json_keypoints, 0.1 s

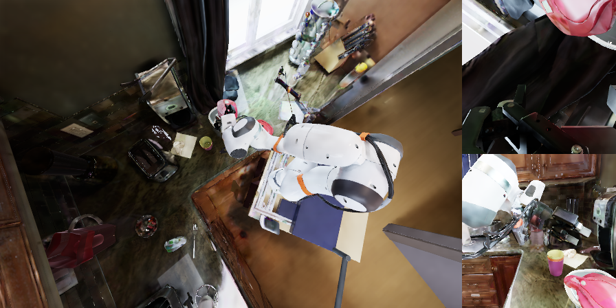R 494 -192 232, 54 -68 -49, 39 72 -58, 85. Camera 286 182 988, 8 -21 -97, -92 -38 0
{"arm": {"points": [428.7, -110.0, 290.9, 473.2, -229.8, 262.4, 513.8, -154.4, 201.9]}}

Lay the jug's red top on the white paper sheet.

{"arm": {"points": [378.2, -145.8, 283.8, 438.6, -262.1, 278.9, 455.4, -201.8, 193.9]}}
